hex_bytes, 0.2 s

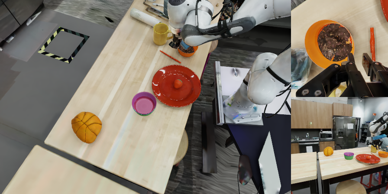R 185 803 719, 21 96 18, -72 27 -64, 21. Camera 904, 0 89 45, 100 1 0

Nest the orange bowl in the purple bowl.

7FB806849800800800C26
